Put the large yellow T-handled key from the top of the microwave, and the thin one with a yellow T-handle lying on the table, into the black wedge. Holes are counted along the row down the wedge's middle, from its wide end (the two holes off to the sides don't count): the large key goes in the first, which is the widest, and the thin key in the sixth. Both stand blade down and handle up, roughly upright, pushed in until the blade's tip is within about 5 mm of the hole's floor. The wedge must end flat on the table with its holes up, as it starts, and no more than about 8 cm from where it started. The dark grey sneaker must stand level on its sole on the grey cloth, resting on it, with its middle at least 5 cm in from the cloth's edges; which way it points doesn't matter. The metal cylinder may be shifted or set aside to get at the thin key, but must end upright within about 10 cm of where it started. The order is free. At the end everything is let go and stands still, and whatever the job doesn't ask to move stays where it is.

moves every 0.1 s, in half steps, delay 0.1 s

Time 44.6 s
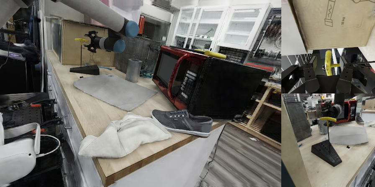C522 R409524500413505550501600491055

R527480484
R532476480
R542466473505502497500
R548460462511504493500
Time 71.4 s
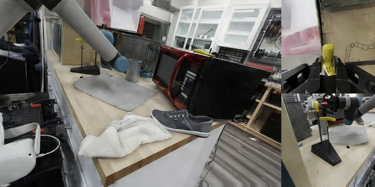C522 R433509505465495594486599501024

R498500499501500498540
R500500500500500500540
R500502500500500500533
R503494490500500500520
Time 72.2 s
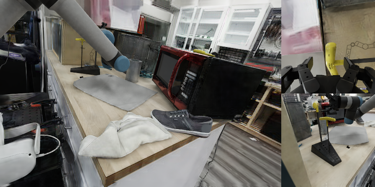C522 R434506500465494593486599501068

R516438416486512504500
R513426398480518504493
R514424397480518504493
R515424392480520504491
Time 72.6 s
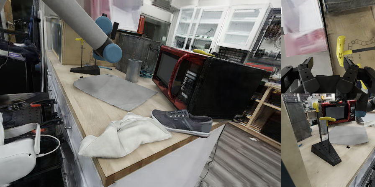C522 R437495484473503596482598491061

R514424394480518504500
R514424394479518503494
R513424393479518503500
R514426394479520503494
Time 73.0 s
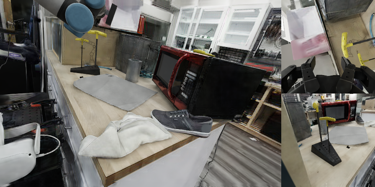C522 R440482465484516597476595481055

R514426394480520504500
R513426395479520503494
R513424393479518503500
R513426393478518505493
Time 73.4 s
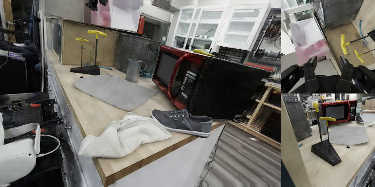C522 R443470446495528596469591472048

R513426393478518505500
R514426394478520505494
R514426394479520503500
R514426394479520503494
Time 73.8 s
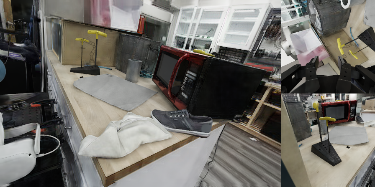C522 R445457427504541591462585464042

R513426393479518503500
R507452433486512501500
R502478470494504500500
hold
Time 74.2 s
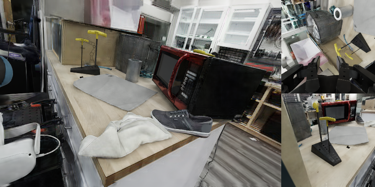C522 R447449414510549586457581459038

R498496499
hold
R500496500
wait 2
R501500498499502502500
hold
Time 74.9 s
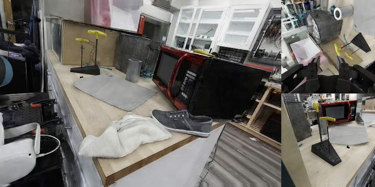C522 R447448414510549587457581459038

R504502498498504506500
R507504498499504507500
R511506496498506512500
R511506496500508513500
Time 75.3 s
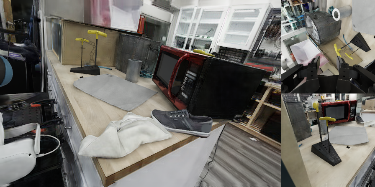C522 R448449414510550586453578460038

R512508495500510516500
R515508495499510517500
R519510493499512520500
R521512491497512521500
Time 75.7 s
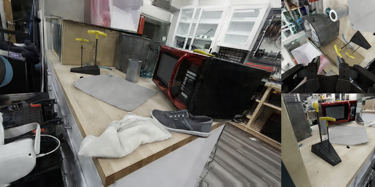C522 R451450413510552585443573462038

R521514491499514523500
R523514491498514524500
R525514490498518527500
R526516491498518527500
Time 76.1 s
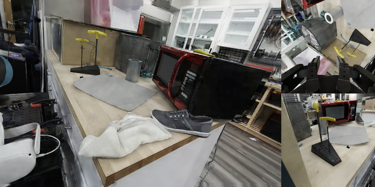C522 R454452411510554583430563467038

R528516489497520529500
R530518489498520530500
R530518486497522531500
R530520489498522533500
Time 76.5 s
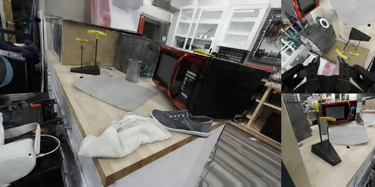C522 R459455409510557581416549476038

R533520486497524534500
R534520487497526534500
R534522484497528534500
R536522486497528534500
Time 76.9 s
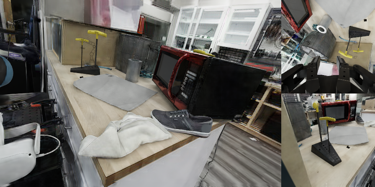C522 R465458407510561579405529490038

R537524484497530537500
R540524484496530539500
R540526481498532540500
R541526483496532539500
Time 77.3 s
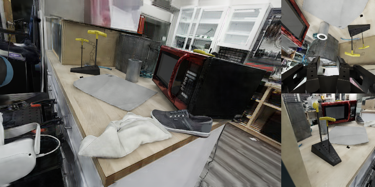C522 R471462404510565575400506508038

R541528483496536539500
R541528483496536539500
R542530481498538540500
R542530481498538540500
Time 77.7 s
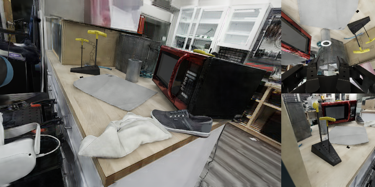C522 R478467400510569572406483529038

R545532478498540540500
R545532478496542539500
R546534476495542540500
R546534476495544540500
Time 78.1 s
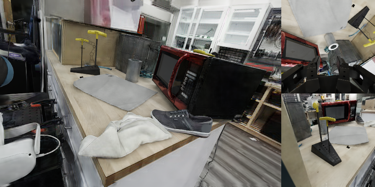C522 R486473396511573567423463552038

R545534478498544540500
R545534478496546539500
R546536476496548539500
R548538475496548539500
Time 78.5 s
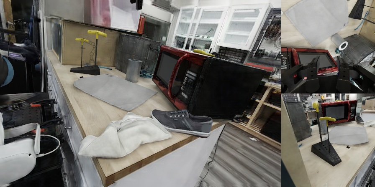C522 R494478392510577563452449571038

R546538476497550537500
R546538476497550537500
R548538475496552536500
R548540475496550536500
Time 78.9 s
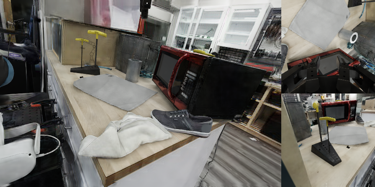C522 R502485388511581558489443582038

R546540474496552536500
R546542474497552534500
R546542474497554534500
R546542474496554533500
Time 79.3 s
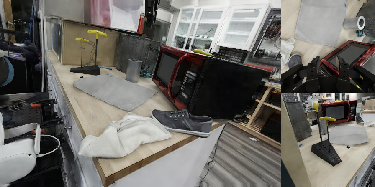C522 R510492383511584552527447580038

R546542474496554533500
R546542474495554530500
R545542475497556529500
R543542474497556529500
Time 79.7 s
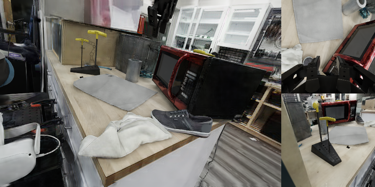C522 R517499379511588546562458566038

R543544474497556529500
R543544474496556526500
R542544475496556526500
R540544474496556523500
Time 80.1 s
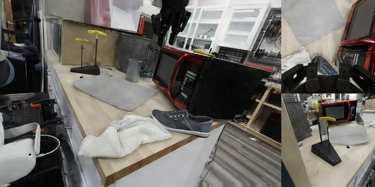C522 R525506374511591541587471540038

R540544474498556524500
R539544476497556521500
R539544476497556521500
R538546474496554520500
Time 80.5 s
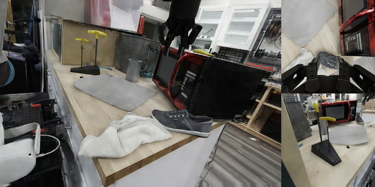C522 R532513369511593535598485508038

R536544476496554520500
R535544477497554519500
R535542477497554516500
R535542477497552516500
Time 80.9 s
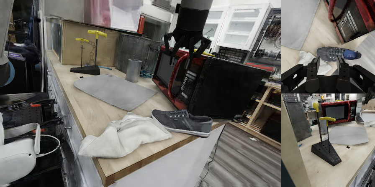C522 R538521365511595529597496475038

R532542478498552514500
R531540479498550514500
R531542479497550513500
R531540479497548513500
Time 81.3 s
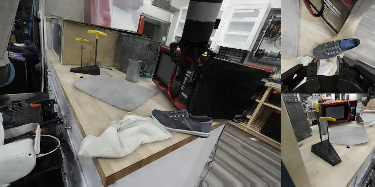C522 R543527361511596524584503446038

R528540479498548512500
R527538481498546509500
R527538481498546509500
R525538480498544509500
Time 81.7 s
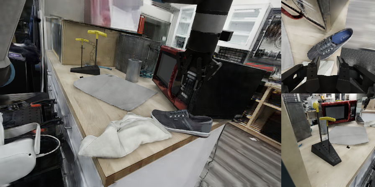C522 R548534357512597519565507424038

R524536481498544509500
R523536483496542507500
R523532483498540506500
R520532486498538506500
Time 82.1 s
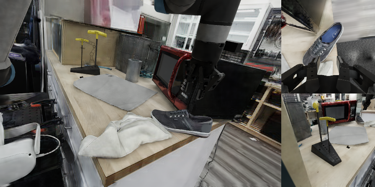C522 R552539354512598514543508410038

R520530486499536504500
R519530484499534504500
R517528486499532504500
R516528487499530504500
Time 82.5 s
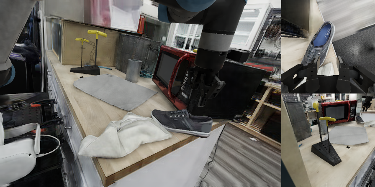C522 R555544351512599511523509403038

R516526487497530503500
R515524489499526502500
R513522490499524502500
R512522492499522502500
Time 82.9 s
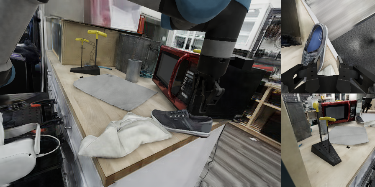C522 R557547349512599509506508401038

R509520492499520502500
R508518494499518502500
R508514497499514502500
R508514497499512502500
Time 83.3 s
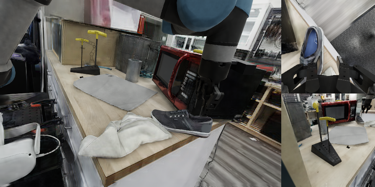C522 R559550347512599506495507400038

R507512498500510500500
R503512500502508501500
R503510500
R500508500
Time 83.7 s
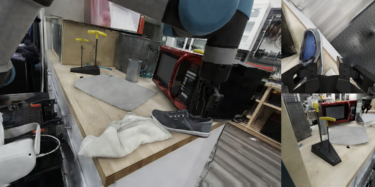C522 R559550347512599506490507401038

R501506498
R500506500
R500504500
R500504500
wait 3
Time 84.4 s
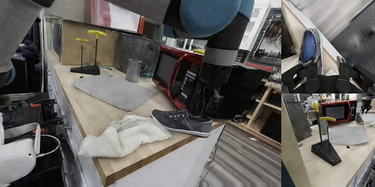C522 R560551347512599506490507401038

hold
R506508508497500500500
R514514514
R514512514496500502500
R513510516496500502500
R514512520494500500500
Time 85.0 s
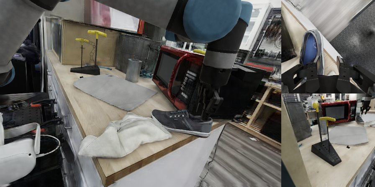C522 R562553349511599504489505401038

R513512519
R516512519496500499500
R516512519496498502500
R513510519
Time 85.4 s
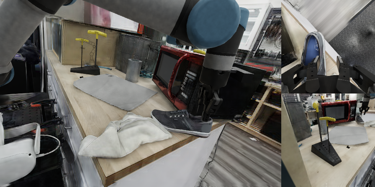C522 R564556352511599501489502401038

R510514516497498500500
R510518516
R510516513497500500500
R506516508
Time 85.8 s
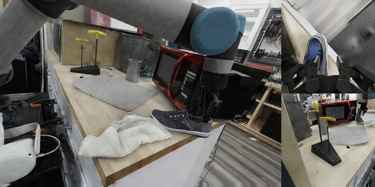C522 R566559354510599500490501401038

R503516505
R505522507
R502522507
R502520504
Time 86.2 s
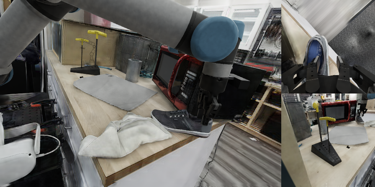C522 R567562354510599499489500401038

R500518506
R502516504
R499516504
R500514503
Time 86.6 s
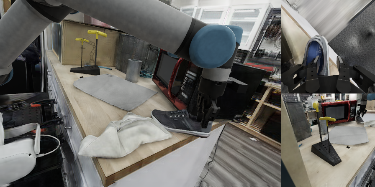C522 R567564354510599499489500401038

R500512503
R500512503
R500510503
R500510503
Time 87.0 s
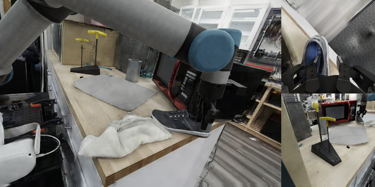C522 R567566354510599499489500401038

R500510503
R500508503
R500508503
R500508503
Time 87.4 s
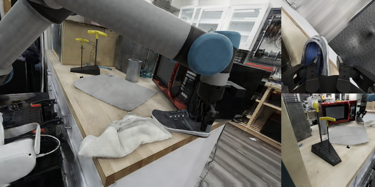C522 R567567354510599499489500401038

R500508503
R500508503
R500508503
R500508503
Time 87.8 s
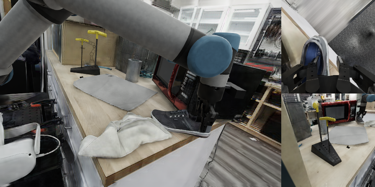C522 R568568354510599499489500401038

R500508503
R500508503
R500508503
R497506503
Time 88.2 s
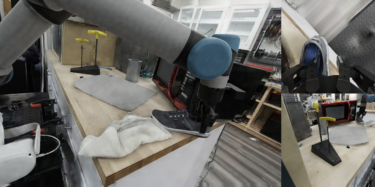C522 R568569354510599499489500401038

R497504503500500500462
R497504503500500500462
R500500503498500499465
R500498503498498499481
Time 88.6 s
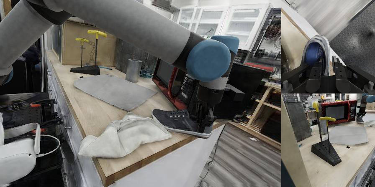C522 R568570354510599499489500401005

hold
R500498503500500500495
R499498502500500500495
hold
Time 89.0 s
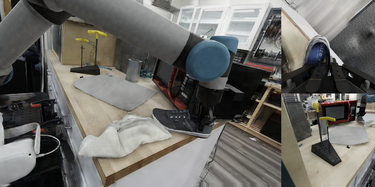C522 R568570354510599499489500401005

hold
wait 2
R497488497
R494478495
R492466494
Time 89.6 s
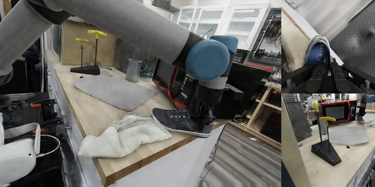C522 R567569354510599499490500400005

R492460491
R485438490496500502495
R478418489493502502495
R464406490492500501496
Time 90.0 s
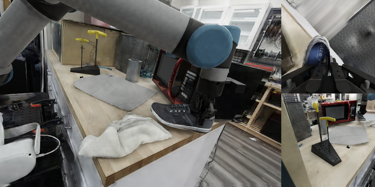C522 R564560353509600497490498401005

R452410491490498499496
R429416494493494499496
R412420496492494501496
R399426495494494500496
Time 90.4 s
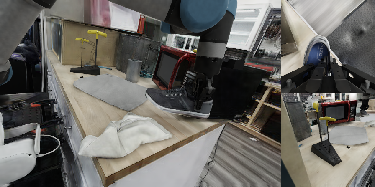C522 R552546353508599492492493401005

R400426494493494499496
R399428495493492499496
R399426495492492501496
R398428497492492501496
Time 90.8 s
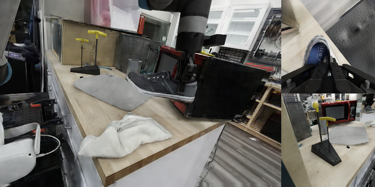C522 R534533352508599488497488401005

R398428497494492500496
R434454497496494499496
R471478497
hold
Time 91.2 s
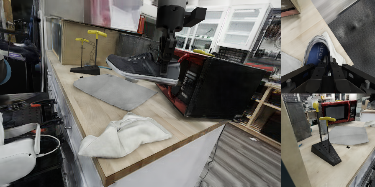C522 R522524352509599486500485401005

hold
R502510520
R501540579500492500496
R493582662500484500496
